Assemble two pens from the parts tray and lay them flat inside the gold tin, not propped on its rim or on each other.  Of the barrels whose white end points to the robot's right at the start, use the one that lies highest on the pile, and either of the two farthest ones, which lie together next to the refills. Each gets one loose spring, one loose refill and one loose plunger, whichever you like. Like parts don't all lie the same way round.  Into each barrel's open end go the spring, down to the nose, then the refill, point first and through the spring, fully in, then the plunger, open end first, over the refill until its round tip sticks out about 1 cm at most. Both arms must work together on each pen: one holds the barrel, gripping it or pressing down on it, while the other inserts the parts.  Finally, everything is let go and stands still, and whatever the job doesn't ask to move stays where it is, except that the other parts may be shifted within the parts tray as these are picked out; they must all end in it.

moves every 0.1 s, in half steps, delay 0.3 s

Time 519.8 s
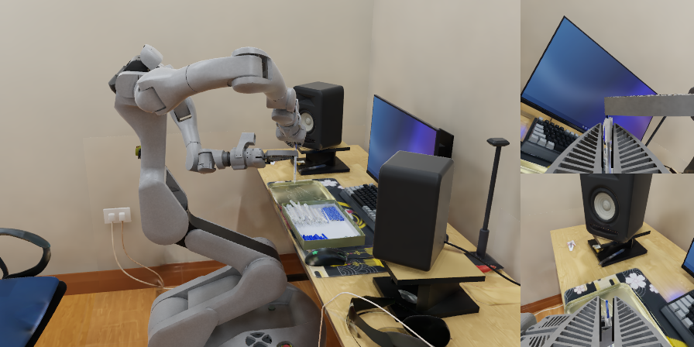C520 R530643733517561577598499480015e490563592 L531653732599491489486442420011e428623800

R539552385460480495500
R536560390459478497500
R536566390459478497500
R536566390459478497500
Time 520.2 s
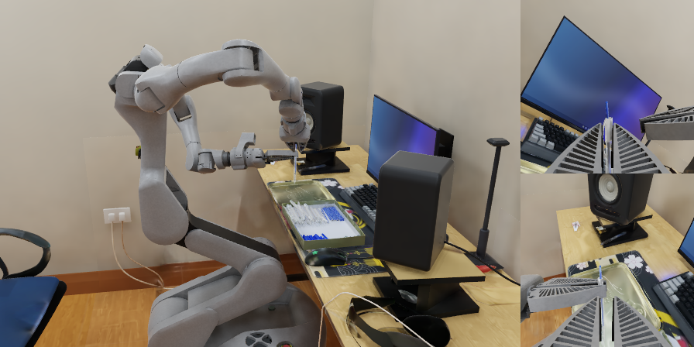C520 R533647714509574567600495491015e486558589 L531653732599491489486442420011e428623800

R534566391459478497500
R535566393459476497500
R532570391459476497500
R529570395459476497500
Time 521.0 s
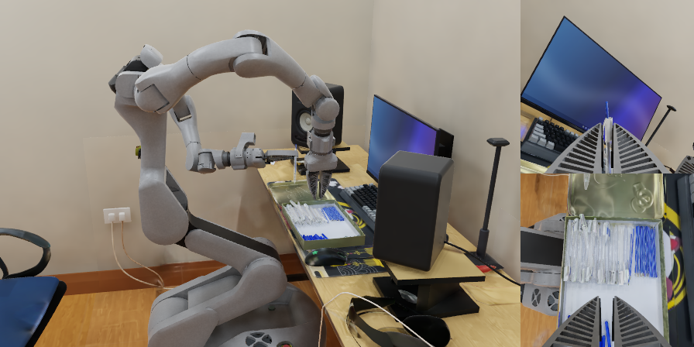C520 R547674670499599515596497528015e493555603 L531653732599491489486441420011e428623800

R500576481
R496554495
R497526499
R497510499
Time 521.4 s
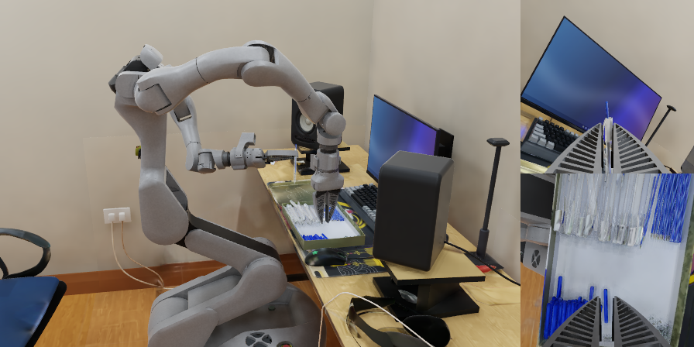C520 R550690660499600502594500535015e497561609 L531653732599491489486441420011e428623800

hold
hold
R499470503
R498436507
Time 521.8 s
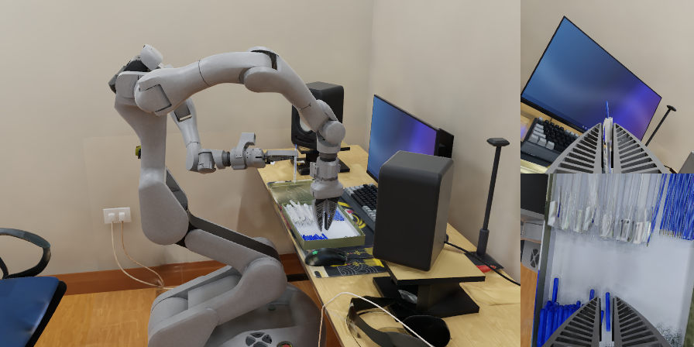C520 R549693660499600502594501535015e497562610 L531653732599491489486441420011e428623800

R490414544517508500500
R477410582534518501500
R474410598540522499500
R473412600540522499500
R471414601538520500500
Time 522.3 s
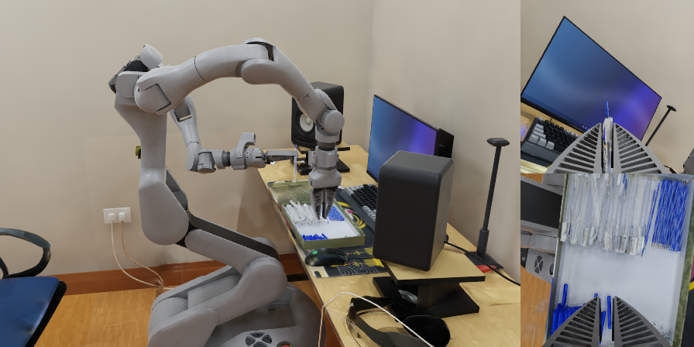C520 R546680668498599513595498531015e495557606 L531653732599491489486441420011e428623800

R469416602538520500500
R469416602540520501500
R468416598540520501500
R469416600540520501500
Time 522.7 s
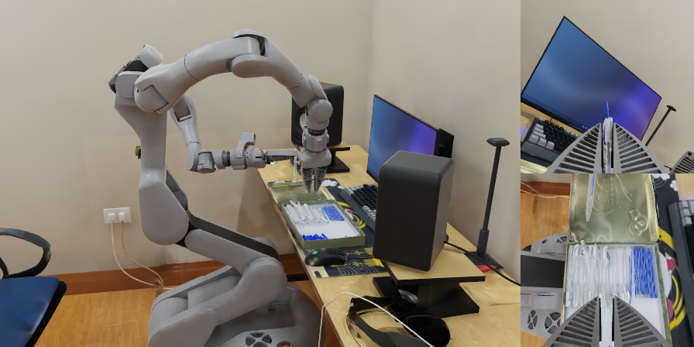C520 R540664688503592539598491515015e489553596 L531653732599491489486441420011e428623800

R466414605539520501500
R466416603539518501500
R465418601539518501500
R473448588532514502500
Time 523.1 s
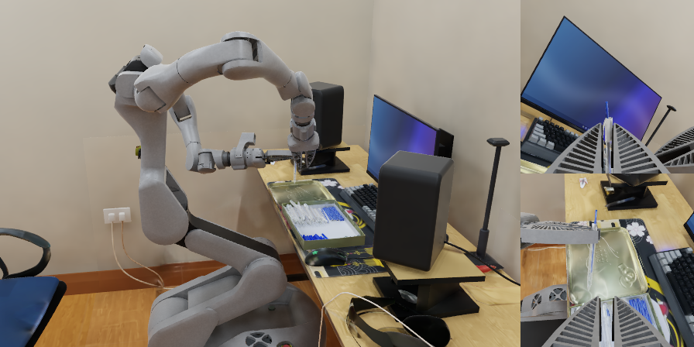C520 R534649708510578562599489498015e485555588 L531653732599491489486441420011e428623800

R480476577524510502500
R491510560512506504500
R496534550
R502534537
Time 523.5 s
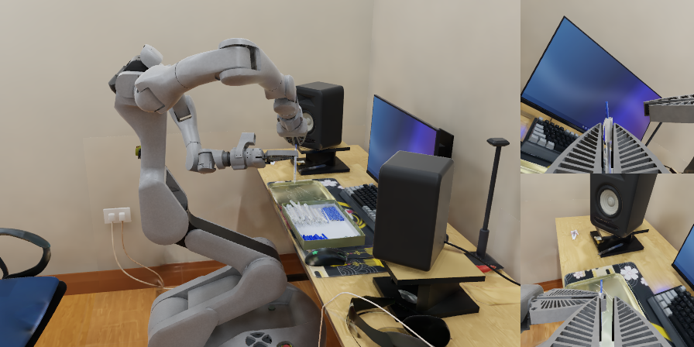C520 R530638725518562576598490485015e486559587 L531653732599491489486441420011e428623800

R500524530
R500514525
R500510525
R500504517
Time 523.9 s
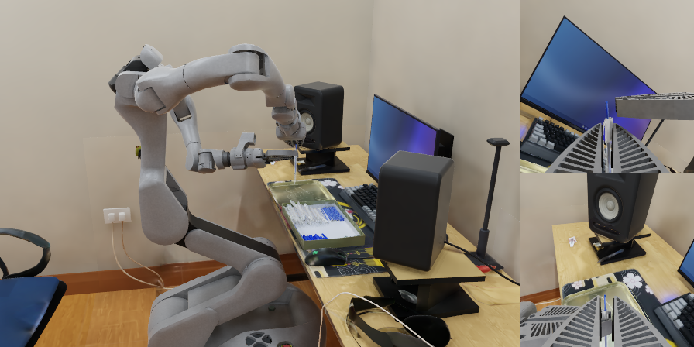C520 R531644733518562577598492484015e490562592 L531653732599491489486441420011e428623800

R498500507e503510501
R499494504
hold
hold
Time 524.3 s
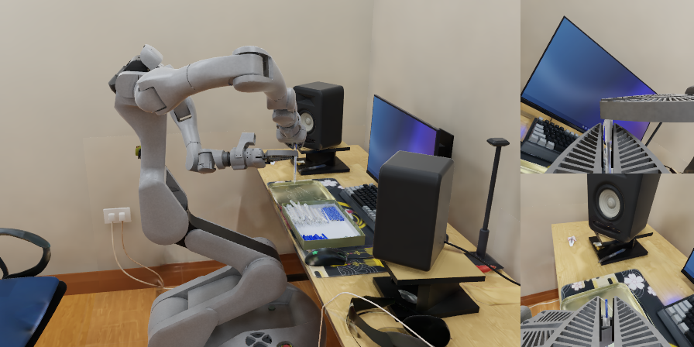C520 R531646736517561577598492484015e492564595 L531653732599491489486441420011e428623800

hold
R500498500500500500491
R500500500500500500491
hold
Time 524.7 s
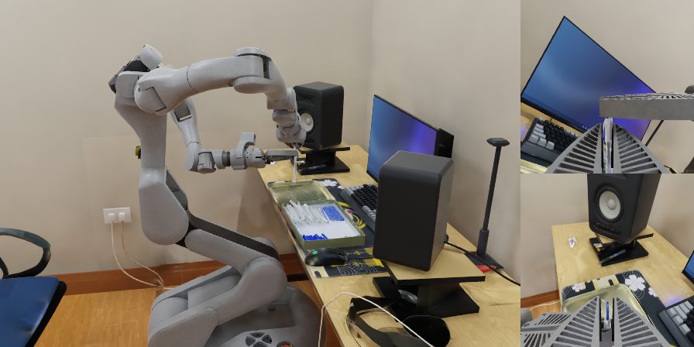C520 R531645736517561577598492484015e492564595 L531653732599491489486441420011e428623800

hold
hold
hold
R499492504502500499500
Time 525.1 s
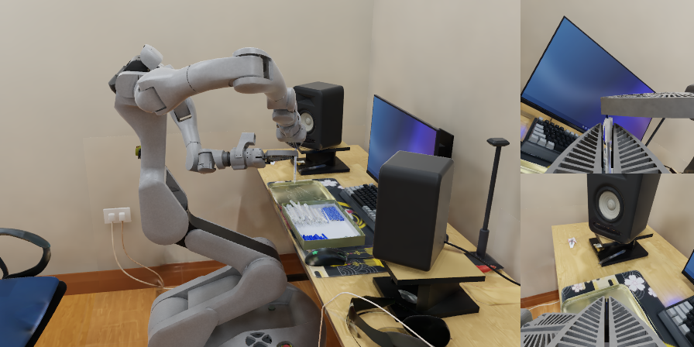C520 R531645736517561577598492484001e492565595 L531653732599491489486441420011e428623800

R501486508504500499500
R502482512
R503478514506498498500
R501486510
R498492505
R499496503
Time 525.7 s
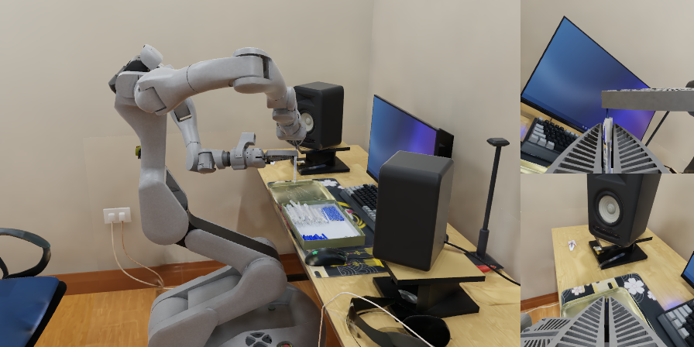C520 R531643737518560578598492484001e492565594 L531653732599491489486441420011e428623800

R499496503
R499496503
R499496503
hold
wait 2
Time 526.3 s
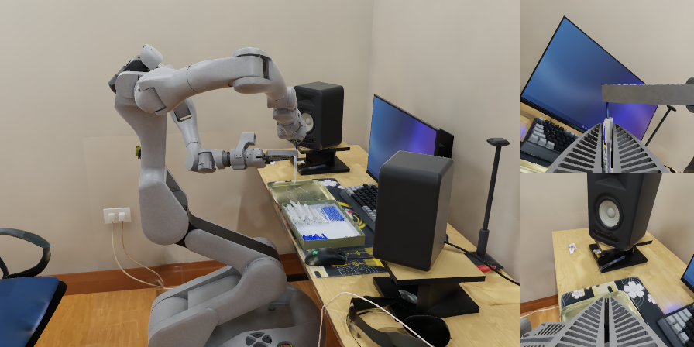C520 R531642738517559579598492484001e492565594 L531653732599491489486441420011e428623800

hold
R500500500500500500515
R500500500500500500515
R500500500500500500508
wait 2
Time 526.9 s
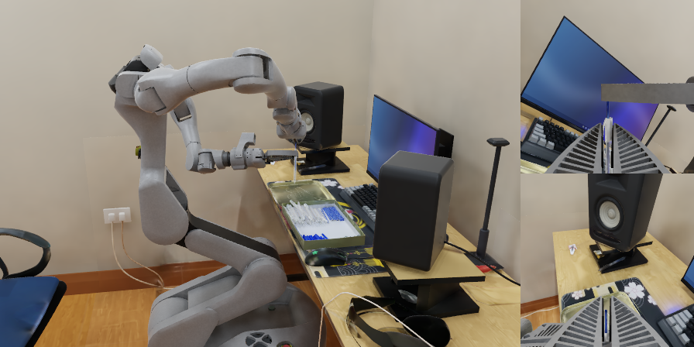C520 R531642738517559579598492485014e492565594 L531653732599491489486441420011e428623800

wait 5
R495480472
R491460442
R510496406481494500500
R527538387466486499500
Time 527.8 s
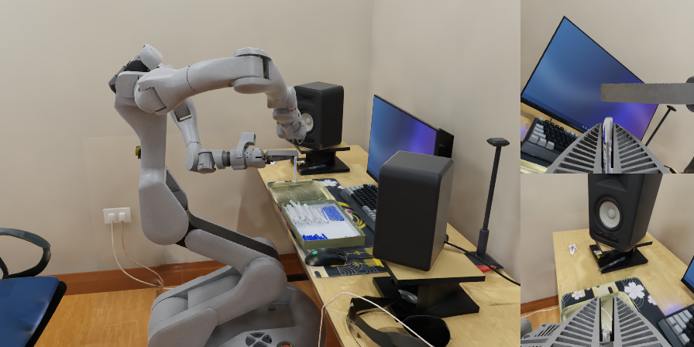C520 R530640736517558579599492485014e490563593 L531653732599491489486441420011e428623800

R542560382459484497500
R540566384459482497500
R539570385457482498500
R537572386457482498500
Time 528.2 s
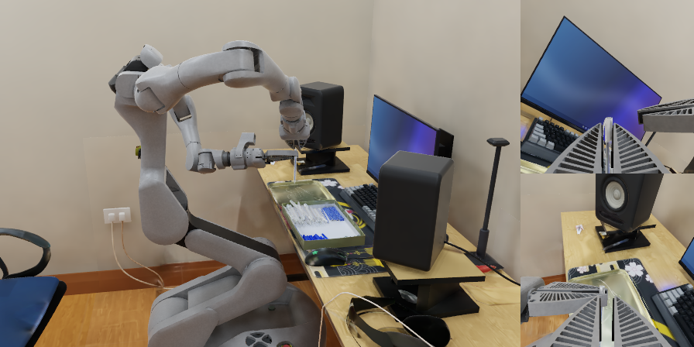C520 R533645716510572568599490496014e487558589 L531653732599491489486441420011e428623800

R537570386459482497500
R537570386459482497500
R535572388458482500500
R532574390458482500500
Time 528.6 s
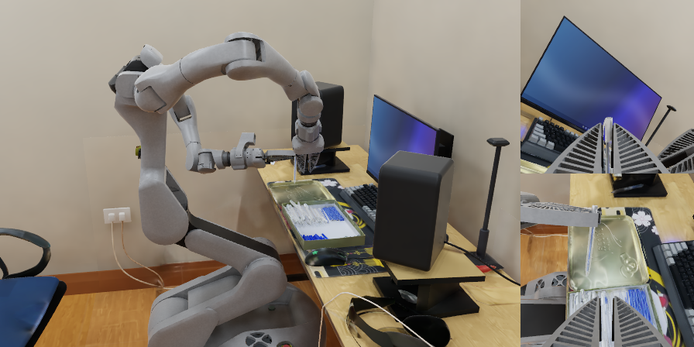C520 R540659693503589545599490513014e489555594 L531653732599491489486441420011e428623800

R530578392458480500500
R527580395456478500500
R517590426470486500500
R508598457485492501500
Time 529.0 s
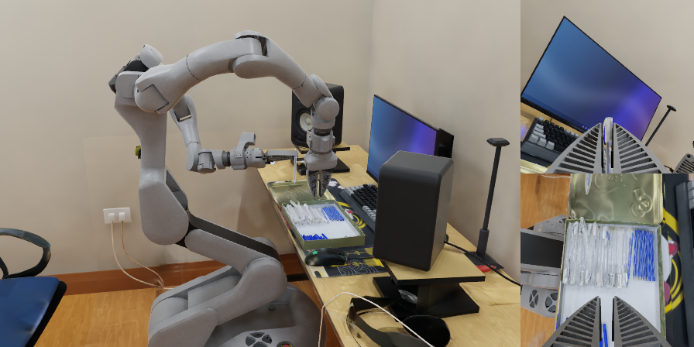C520 R547674670500599516596496529014e493556602 L531653732599491489486441420011e428623800

R503580478494498502500
R498558494
R497530499
R497512499
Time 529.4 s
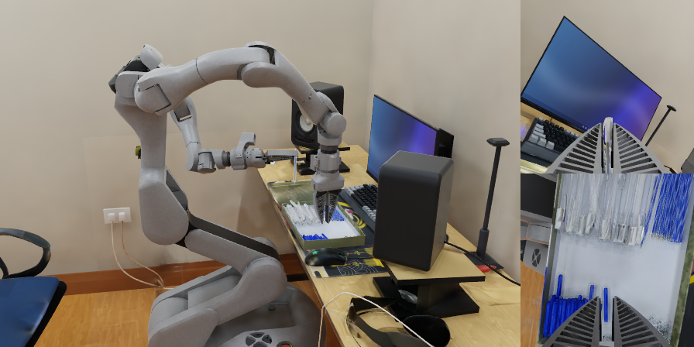C520 R550690659499600502593501536014e497562609 L531653732599491489486441420011e428623800

R502504499
R502504499
R502504499
hold
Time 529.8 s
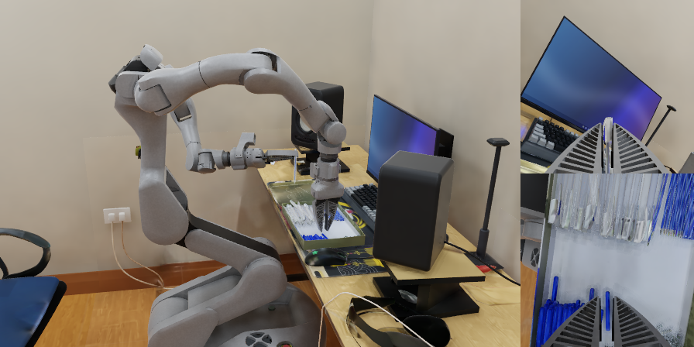C520 R550694659498600502593501535014e498565610 L531653732599491489486441420011e428623800

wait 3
R501512497
R501524497
R499524498
R497516499
R500510500
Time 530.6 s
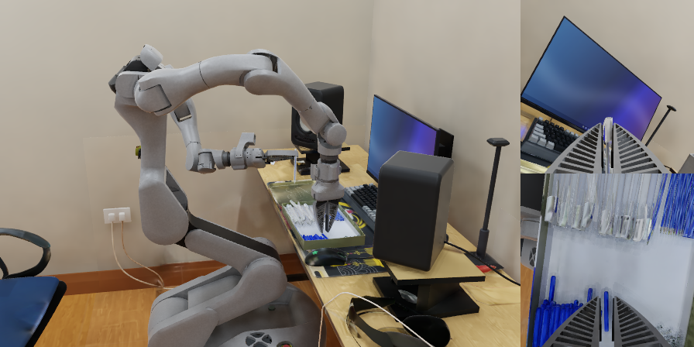C520 R550696659499600502594500535014e498566610 L531653732599491489486441420011e428623800

R500508500
R500508500
R500506500
R500504500
